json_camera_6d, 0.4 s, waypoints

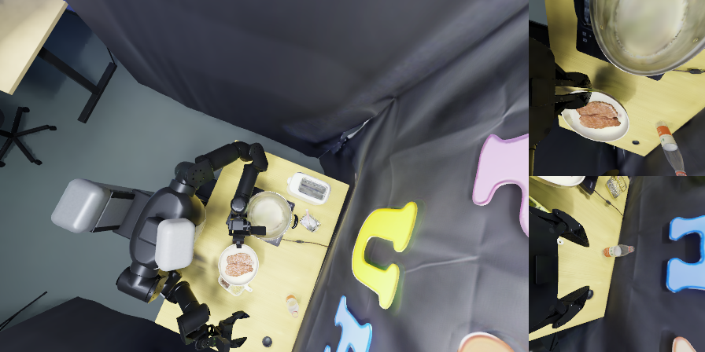R -74 749 1109, 79 22 57, -14 97 -18, 92. L -134 370 1205, -6 59 80, -1 80 -59, 6. Camera 1446, 0 -15 -99
{"right": {"position": [-0.074, 0.749, 1.109], "rotation": [0.599, -0.061, -0.799, -0.140, 0.974, -0.180], "gripper": 0.092}, "left": {"position": [-0.134, 0.370, 1.205], "rotation": [0.998, 0.048, 0.041, -0.014, 0.805, -0.593], "gripper": 0.006}}

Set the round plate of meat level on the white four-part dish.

{"right": {"position": [-0.074, 0.749, 1.109], "rotation": [0.599, -0.061, -0.799, -0.140, 0.974, -0.180], "gripper": 0.092}, "left": {"position": [-0.147, 0.430, 1.199], "rotation": [0.997, 0.074, 0.034, -0.040, 0.805, -0.592], "gripper": 0.000}}
